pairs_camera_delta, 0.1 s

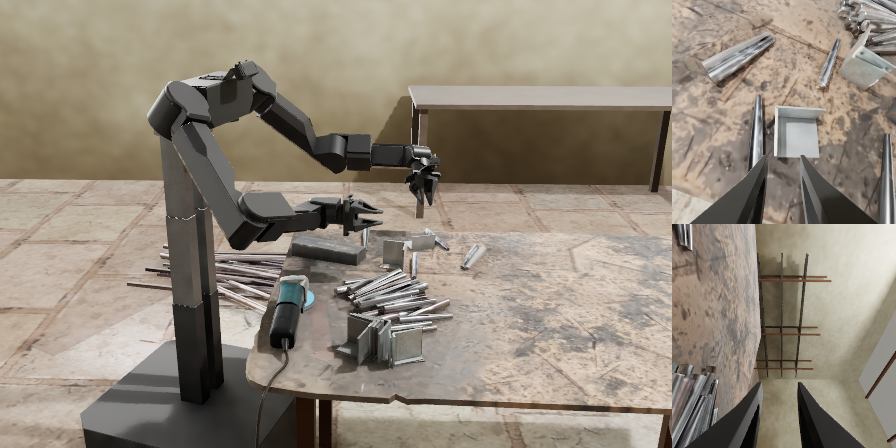R 114 -18 1865, 97 8 -22, 0 -94 -34, 27. L 280 -70 2178, 9 89 -44, -94 -7 -32, 25. Camera 804, 0 -94 -34

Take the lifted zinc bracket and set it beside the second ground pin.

R: position x=+0 y=+0 z=-1 rotation rx=-0.1 ry=+0.0 rz=-0.1 grip=+1 | L: position x=-7 y=-10 z=+2 rotation rx=+1.1 ry=+0.9 rz=-0.4 grip=+1
